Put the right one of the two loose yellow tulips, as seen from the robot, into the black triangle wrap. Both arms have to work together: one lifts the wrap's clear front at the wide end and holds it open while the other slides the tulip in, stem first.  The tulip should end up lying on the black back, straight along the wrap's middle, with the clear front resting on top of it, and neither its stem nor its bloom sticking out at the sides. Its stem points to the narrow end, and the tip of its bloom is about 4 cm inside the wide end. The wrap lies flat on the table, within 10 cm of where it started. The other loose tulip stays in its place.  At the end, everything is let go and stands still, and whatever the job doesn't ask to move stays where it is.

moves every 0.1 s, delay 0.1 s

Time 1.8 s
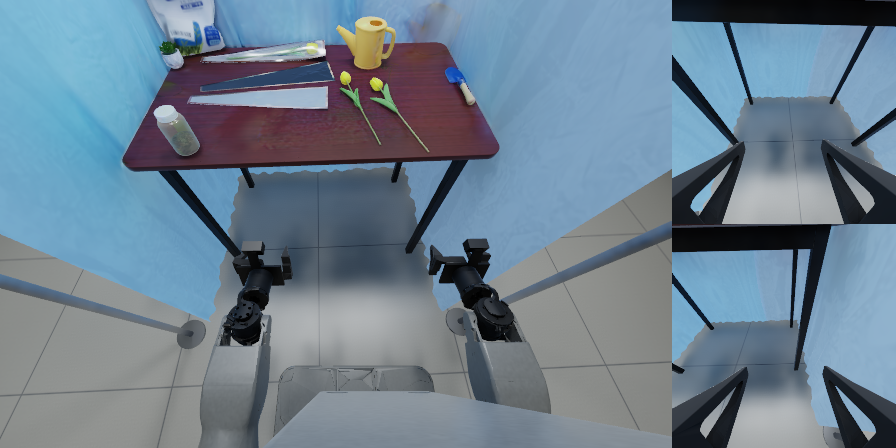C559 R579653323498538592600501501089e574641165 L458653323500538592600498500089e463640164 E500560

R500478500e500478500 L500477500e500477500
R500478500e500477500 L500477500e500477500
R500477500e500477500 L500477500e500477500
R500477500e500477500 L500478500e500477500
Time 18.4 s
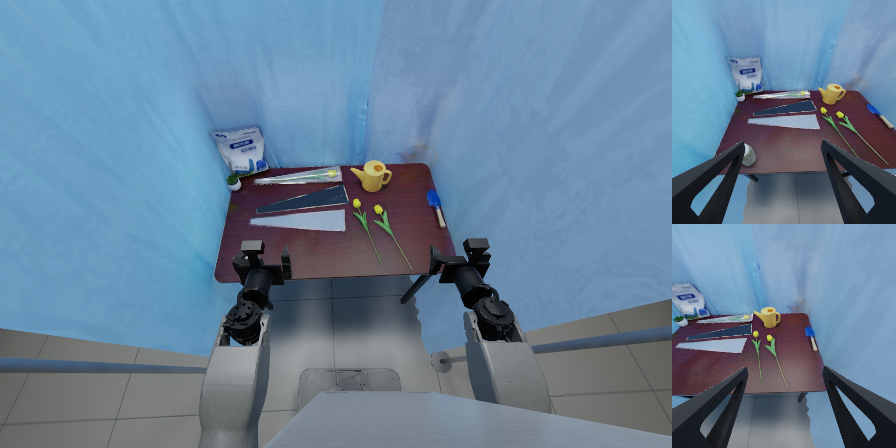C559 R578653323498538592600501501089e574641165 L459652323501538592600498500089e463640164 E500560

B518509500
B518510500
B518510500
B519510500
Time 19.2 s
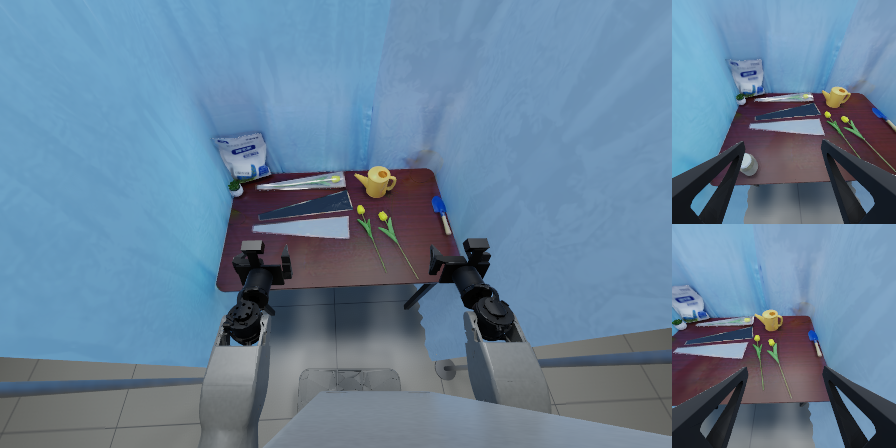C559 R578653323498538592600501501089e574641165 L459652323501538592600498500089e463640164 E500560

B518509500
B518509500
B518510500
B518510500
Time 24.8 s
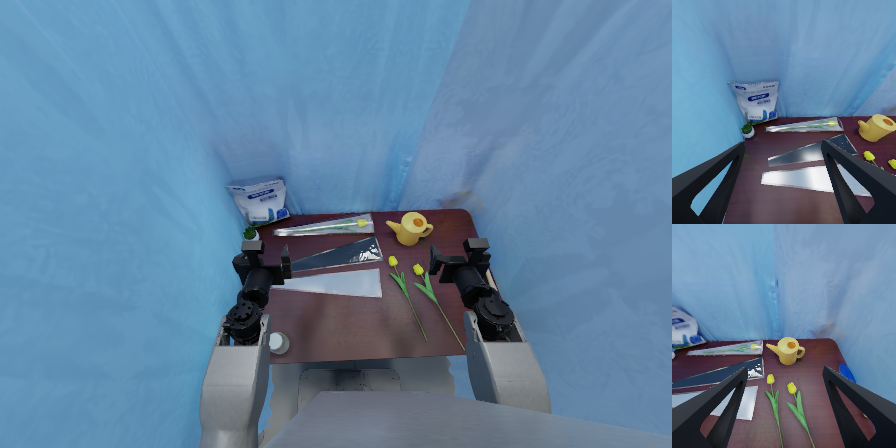C559 R578653323498538592600501501089e574641165 L459652323501538592600498500089e463640164 E500560

B518509500
B514507500
B509505500
B505504500
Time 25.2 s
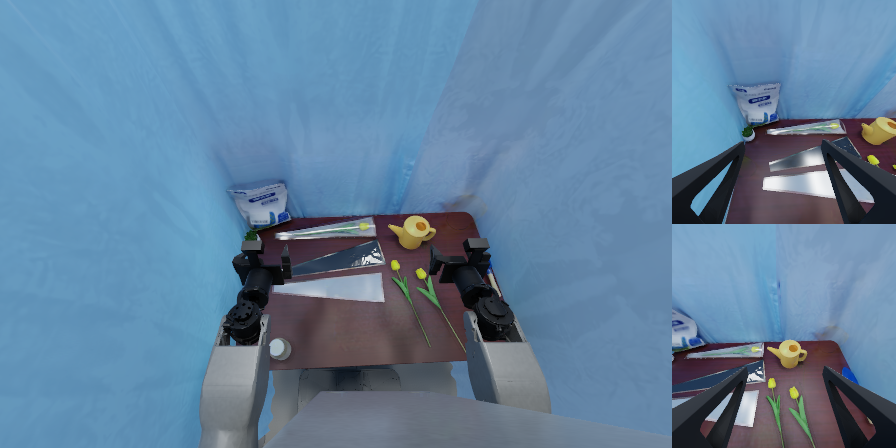C559 R578653323498538592600501501089e574641165 L459652323501538592600498500089e463640164 E500560

hold
hold
hold
hold
R495512506497498501460 L503502500500500497460
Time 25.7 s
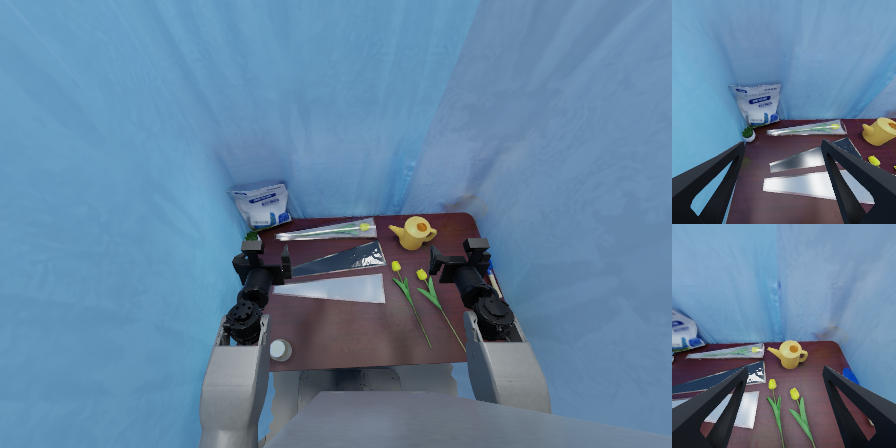C559 R578653323498538592600501501089e574641166 L459652323501538592600498500089e463640164 E500560

R490524513495497502460 L506506500500500494460
R492518511496497502460 L505505500500500495468
R492518512496497502477 L509510501501499491489
R490524513495497503492 L514516501502499485500e506498499
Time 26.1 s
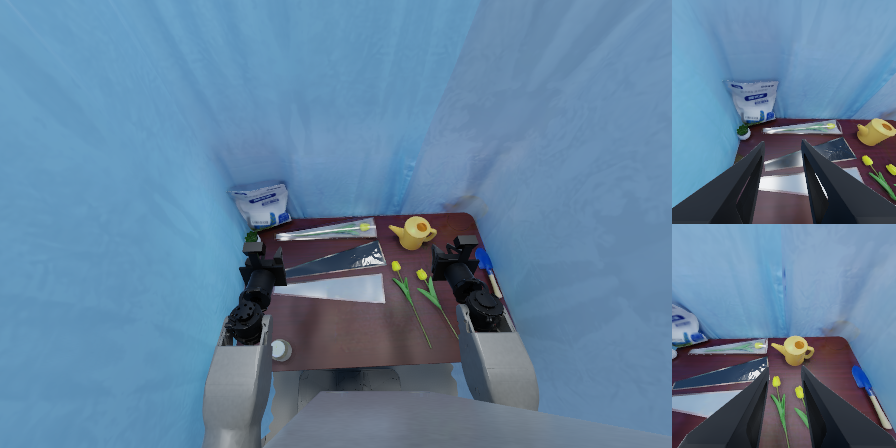C559 R575660327495543590600504504035e574643170 L460655323503538592600492500042e465640164 E500560

R494518511496498502500 L511514500500499489500e498498498
R492517512496497502500e507504516 L512516500500500489500
R490523514495496502500e508505519 L514518500502499485500
R493518511496497501500 L511516500501499489500
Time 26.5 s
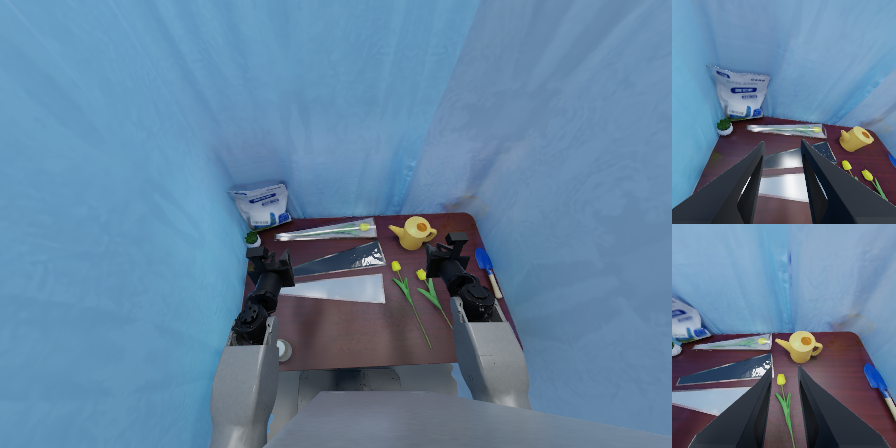C559 R572668331490548587599508507031e575645175 L465661323509535593597474500042e466640164 E500560

R494517512496498502500 L515517500500499488500e499499500
R490523513495496503500 L517517501501500483500e495499501
R492518511496497502500 L509515500500500489500
R494518512496498501500 L508517500500499490500
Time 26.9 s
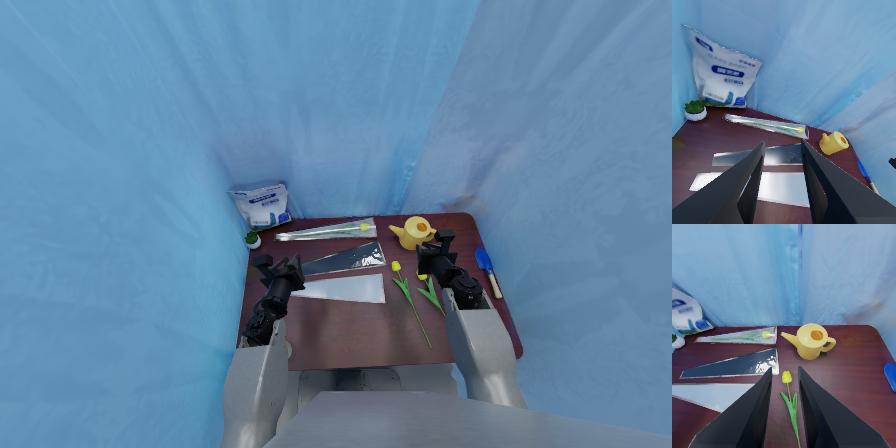C559 R569678336484553583599512511031e576647182 L472669323516533593589455501042e468640164 E500560

R491523514495497502500 L515517501502498484500e501500503
R493518511495497502500 L513515500501499488500e493500502
R492517512496497502500 L513517500500501489500
R491522515495496503500 L510517502502499485500
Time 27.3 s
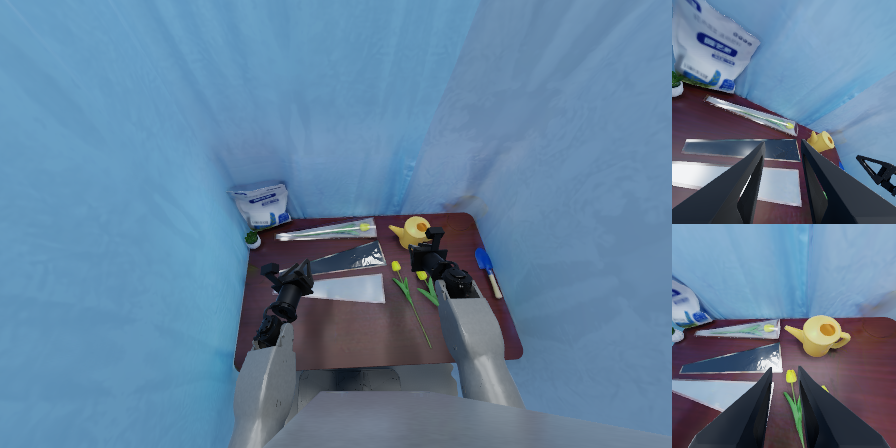C559 R566686340480558579598515514031e576648189 L478676322521529593580439501042e469640164 E500560

R494518511496498502500 L509514502501498489500
R494517513496498501500 L515516500500499488500e495501504
R490523514495496502500 L518516502502499483500e491502507
R492518511496497502500 L509515501501500489500
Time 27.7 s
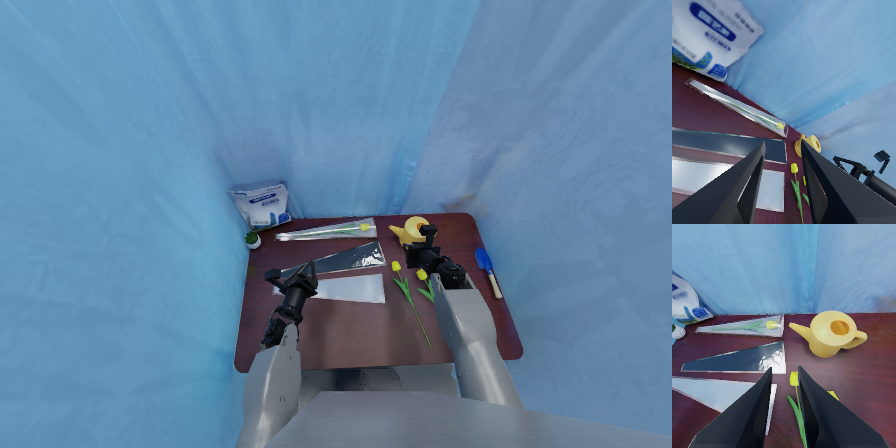C559 R563694344476562574597519516031e577650196 L483682323525523594565424501042e471641166 E500560

R494516513496498502500 L505518501500499490500
R491523514495497502500 L514517502502499484500
R494518511496498502500 L512514502500499489500e495502508
R492516512496497502500 L514516501500499488500e493502508
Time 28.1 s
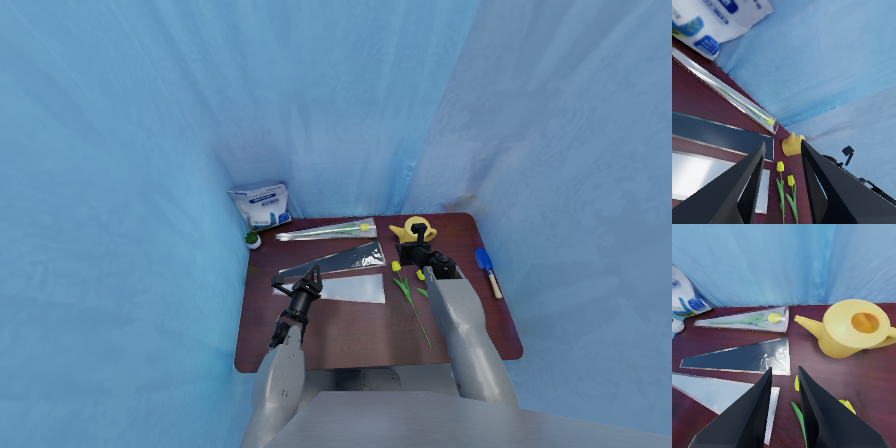C559 R560704349471566569596523519031e577650204 L487691322527518595551414501042e471642169 E500560

R490523514495496503500 L514516502502500484500
R494518511496498501500 L502517503500498490500
R495515513496498501500 L511516502500499489500
R490522514495496503500e505497529 L519515503502499483500e501504515
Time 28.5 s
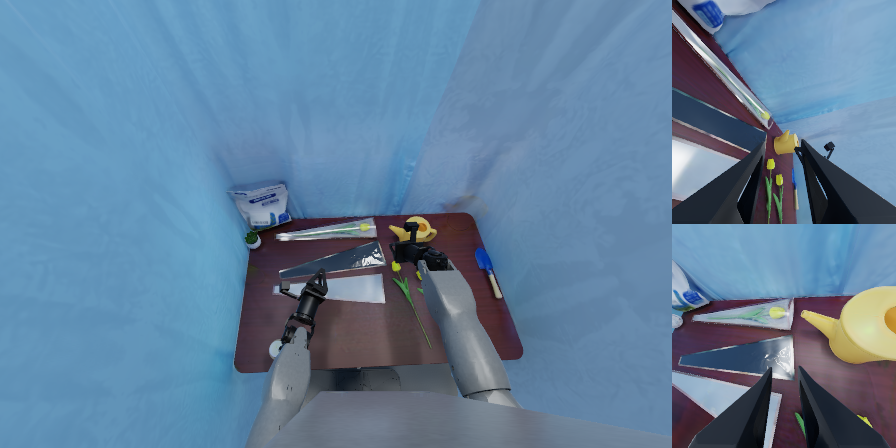C559 R556711353466569564594527521031e577650213 L491697322529511595535406501042e471644173 E500560

R490530516495497503500 L522525503500499480500e501505520
R494527517496498501500 L522526502501500482500
R497525513 L514524503501499483500
R497521509 L514521503500498483500
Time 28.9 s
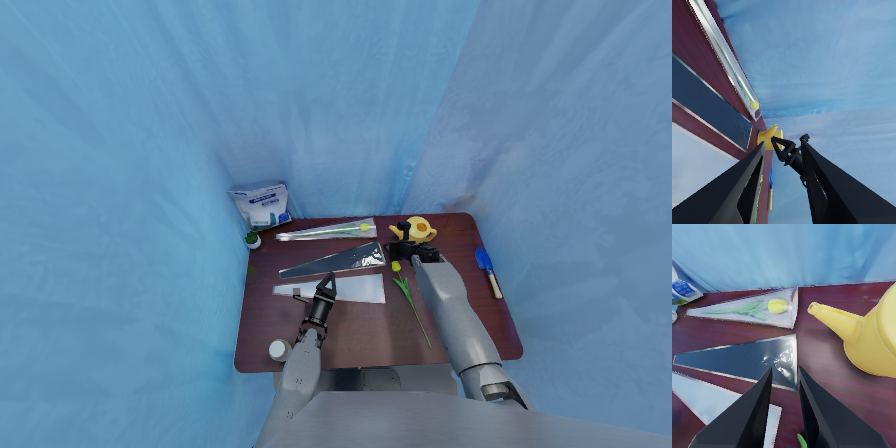C559 R553723358462573557593530522031e578649223 L500706322530502595509400499042e473646179 E500560

R494515505 L516514503500499487500e500503518
R493514502 L514510503501500490500e494503516
R495513502 L507509503502501493500
R497511504 L497510504500499494500
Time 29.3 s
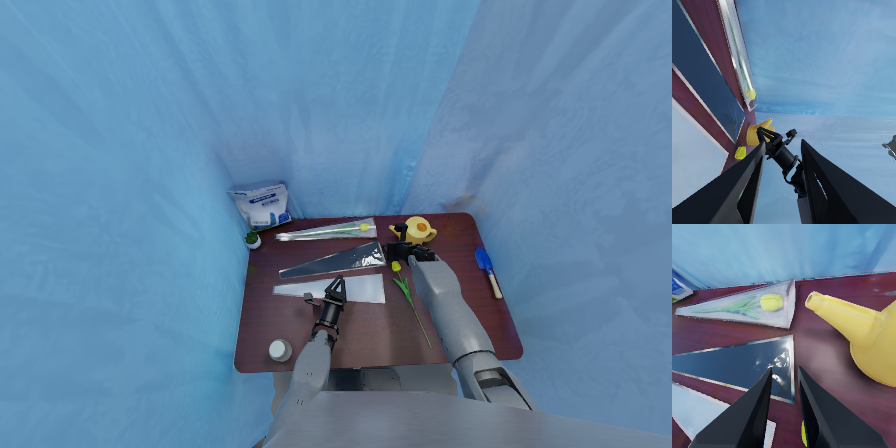C559 R552730360462573557593531522031e576649229 L507712322530495595490401498042e475647186 E500560

R497508504 L502508502500499494500
R497506503 L505505501500499495500e494501509
R497503502 L507503501500500496500e491501508
R498501501 L504502501501501497500
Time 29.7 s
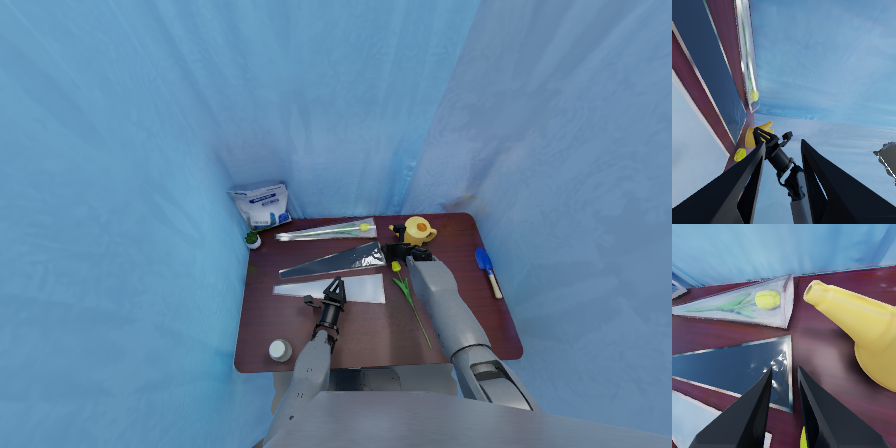C559 R552734361462573557593531522031e576648231 L508716323528493596481402499042e475648190 E500560

R498499500 L495504503501499497500
R498499500e501498501 L498503502e490501507
L503502501500500497500e491501507
hold
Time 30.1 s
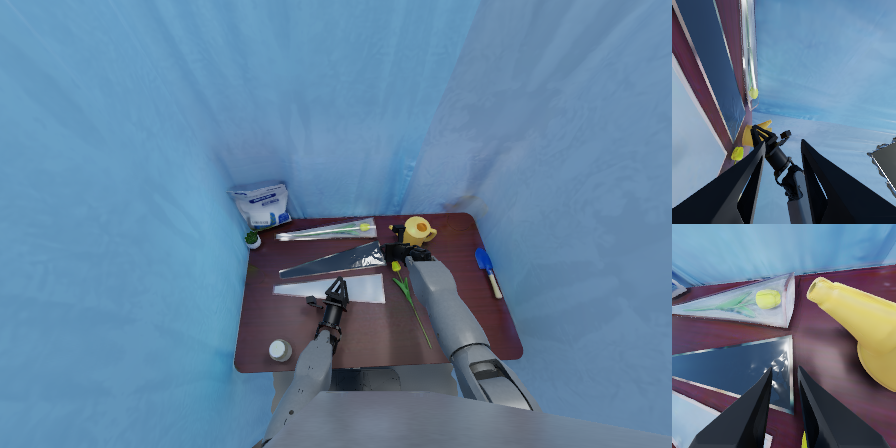C559 R551734361462573557592531523031e575648232 L510717323527491596477403498042e473649193 E500560

L494501503
L498499501
L499498501
hold
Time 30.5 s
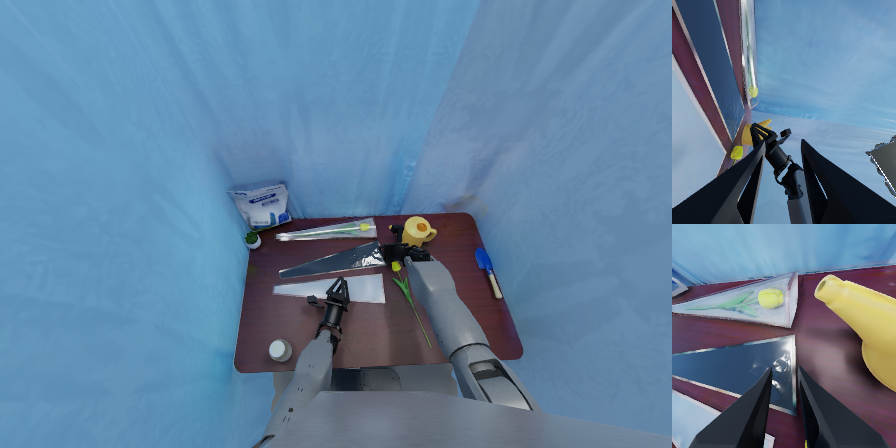C559 R550734361462573557592531523031e575648232 L509718323527491596477403498042e472649194 E500560

L499498501
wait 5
R501500502
R502502505
R503502507
R503501508500501501500
R502500507
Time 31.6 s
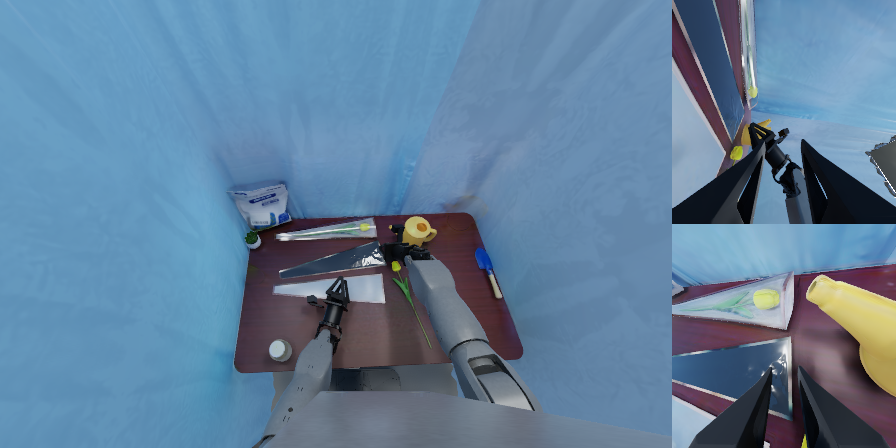C559 R551735363462573557592531522031e575647234 L509717323527491596477403498042e472649194 E500560

R500503503
R500505500
R499504499
R498504499
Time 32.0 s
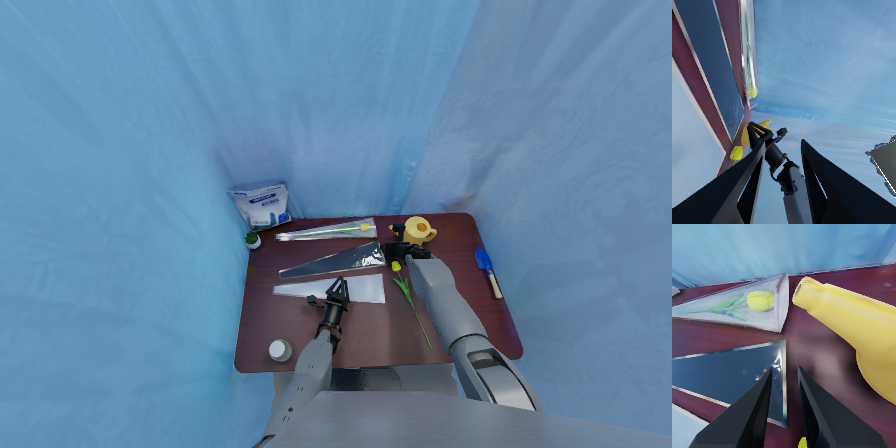C559 R553737364462573557593531522031e575647237 L509717323527491596477403498042e472649194 E500560

R498505500
R498503501
R498503500
R498504500
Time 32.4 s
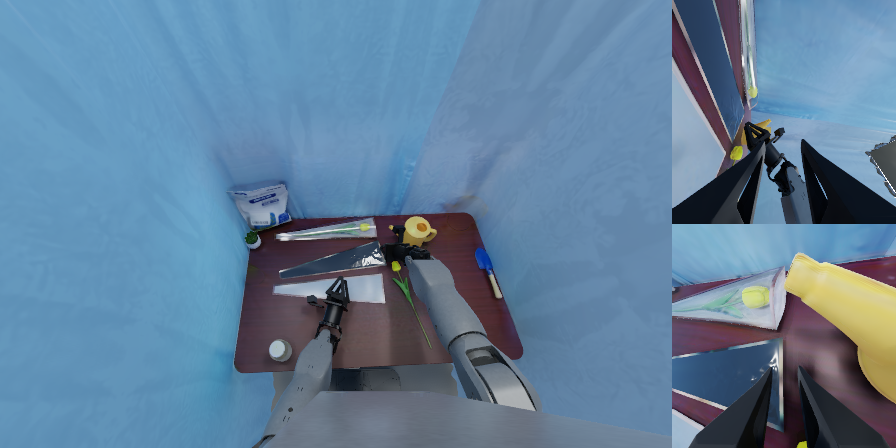C559 R553739364462573557593531521031e575646238 L509717323527491596477403498042e472649194 E500560

R498505500
R498504500
R497502500
R497501500
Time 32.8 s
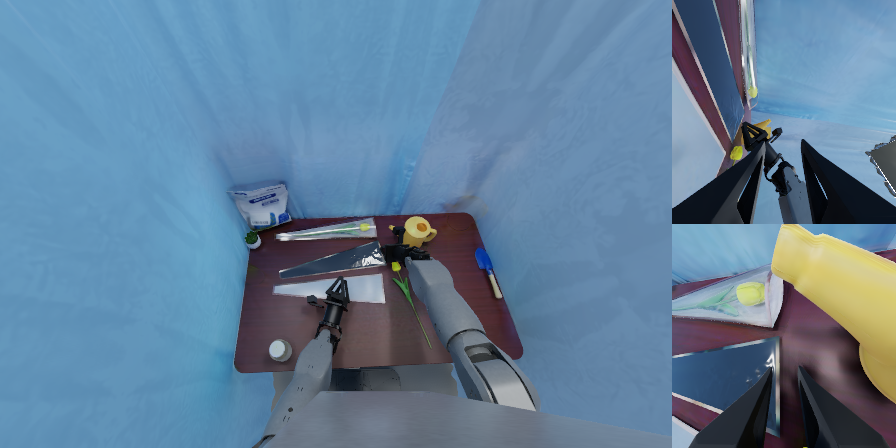C559 R553742364462573558593531521031e575646239 L509717323527491596477403498042e472649194 E500560

R497502500
R497502500
R498502500
R500500500
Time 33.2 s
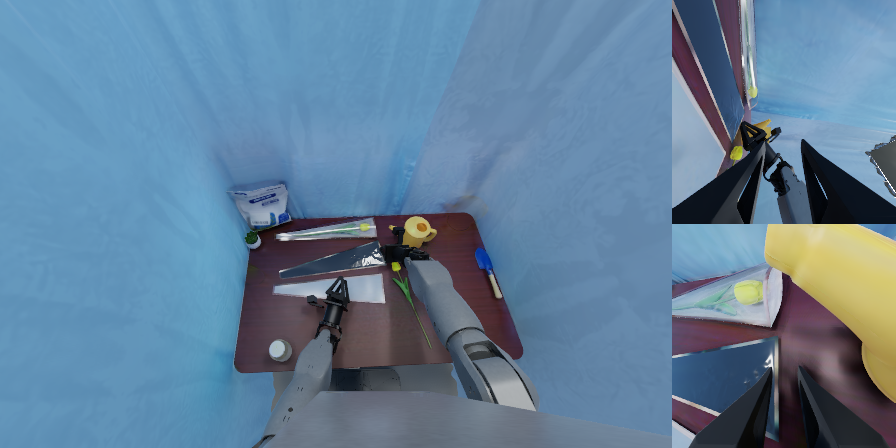C559 R553743364462572558593532521030e575646241 L509717323527491596477403498042e472649194 E500560

R500500500
hold
R500499499
hold
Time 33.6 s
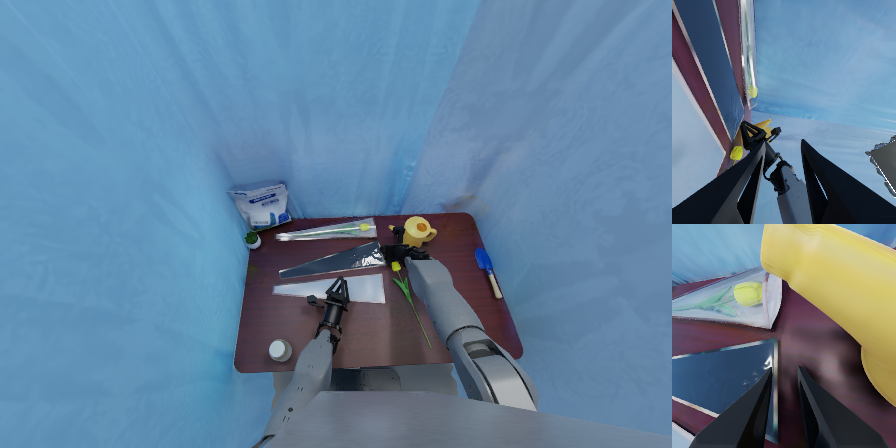C559 R553743365462572558592532521030e574645241 L509717323527491596477403498042e472649194 E500560

R499500498
R497498497
R494496496
R492497495500500499495
R491501494500500499495
R490503493
R494503495
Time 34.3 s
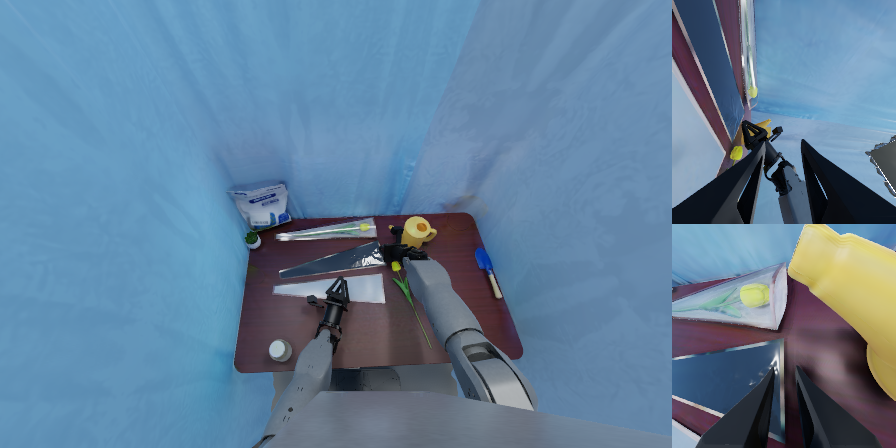C559 R551742364462572558593531521025e574646240 L509717323527491596477403498042e472649194 E500560

R498504497
R500503499499500500495
R500503499499500500495
R499500500500500500492
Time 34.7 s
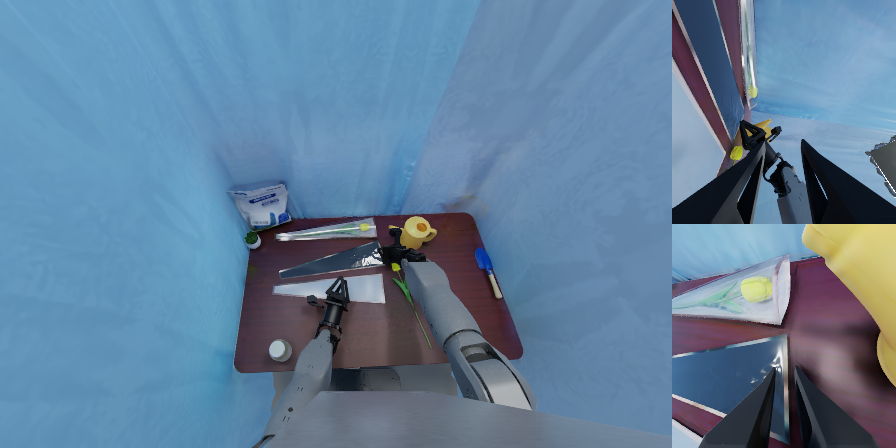C559 R550743363462572558593532521022e573646239 L509717323527491596477403498042e472649194 E500560

R498499500500500499492
R498500499500500500493
R499500499500500500495
R500500498500500499495
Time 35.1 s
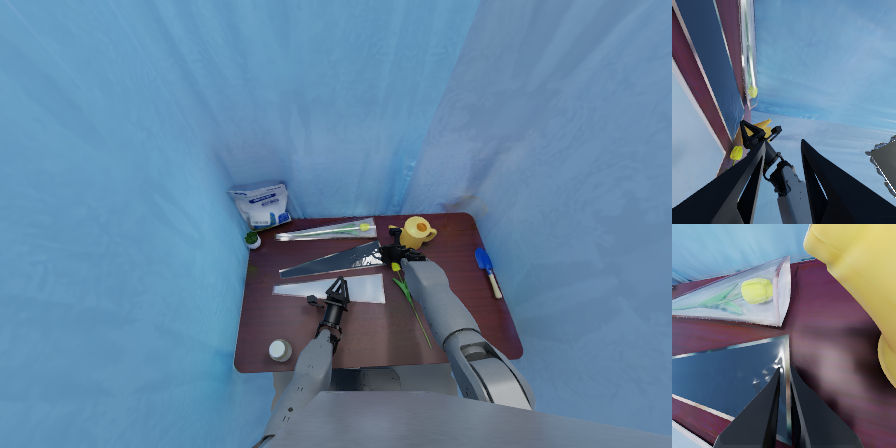C559 R550743363462572558592532521011e573646240 L509717323527491596477403498042e472649194 E500560

R499500498500500499495
R500499500500500499495
R500500500500500500495
R501499500500500500506
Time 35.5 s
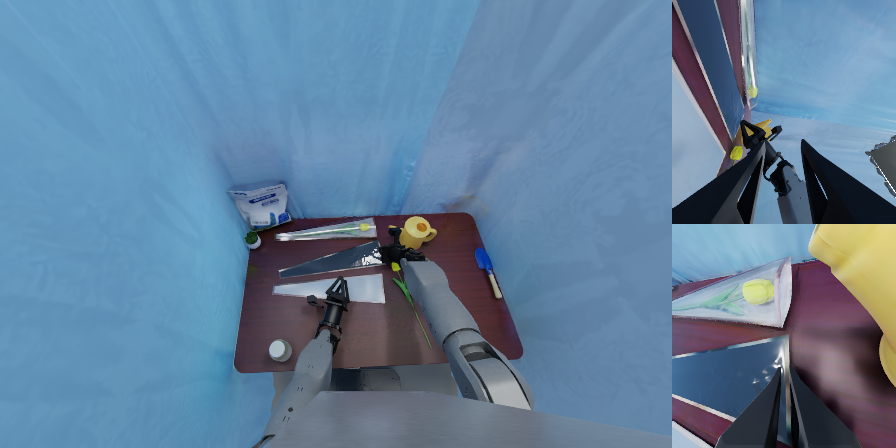C559 R550743364462572558592532521010e573646240 L509717323527491596477403498042e472649194 E500560

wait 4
R500498500
R499496500
R495494498500501499500
R491495494500502499500
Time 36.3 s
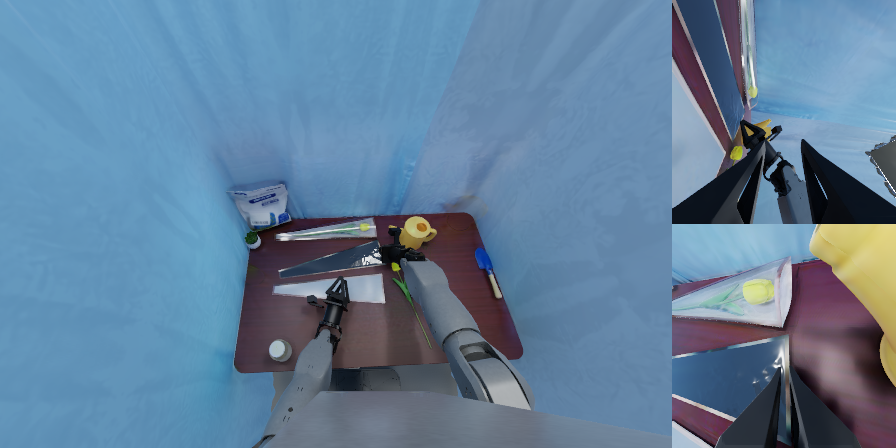C559 R550743364463572558593531521010e572646239 L509717323527491596477403498042e472649194 E500560

R483497490500503500500
R478499487499504501500
R475499487499504501500
R474498487499504501500
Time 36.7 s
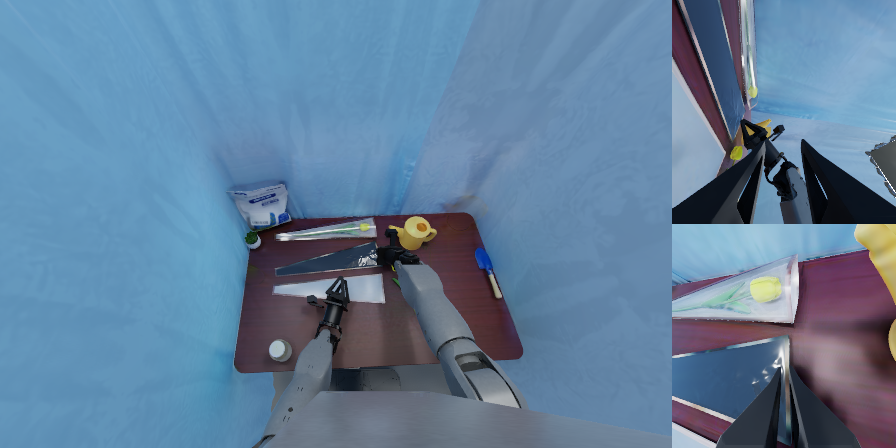C559 R545742361467573560594529516010e569647235 L509717323527491596477403498042e472649194 E500560

R476498488500504501500
R478498490500503502500e494501488
R484498492500503502500e499500492
R491497494
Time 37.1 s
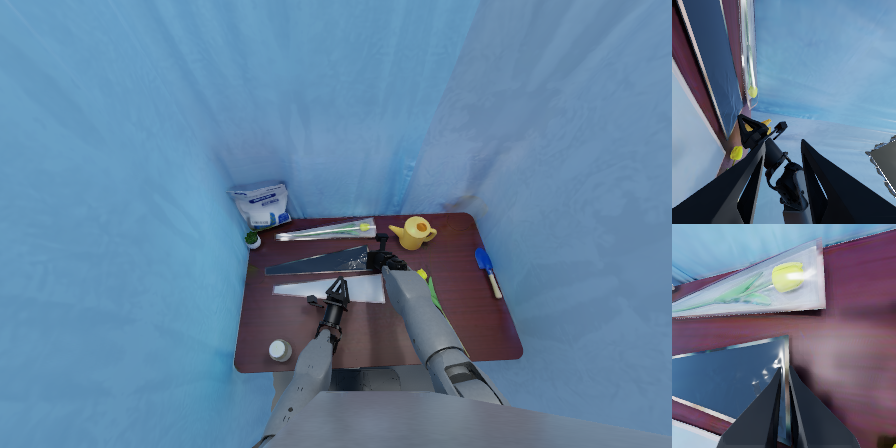C559 R535742357469573561595530512009e563648230 L509717323527491596477403498042e472649194 E500560

R496497497500503500500
R494498496
R491498496
R490498496500501502500
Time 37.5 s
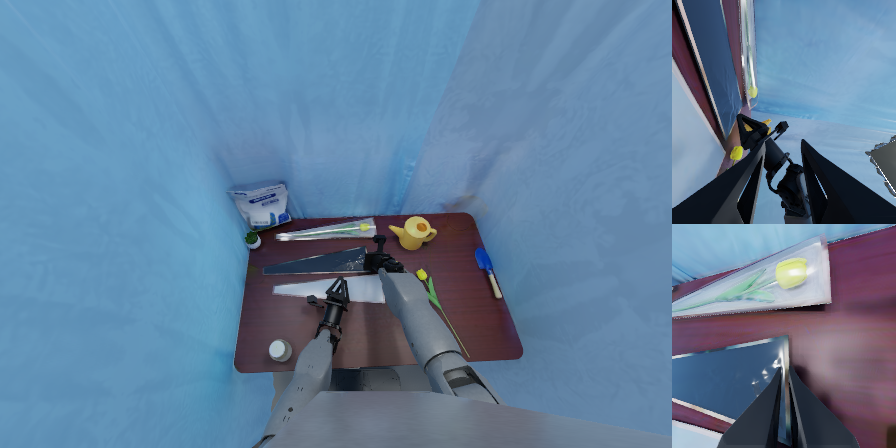C559 R534742356472574562595528509009e563648228 L509717323527491596477403498042e472649194 E500560

R491497496e504500497
R491497496500502502500e505500496
R495497497
R502499499
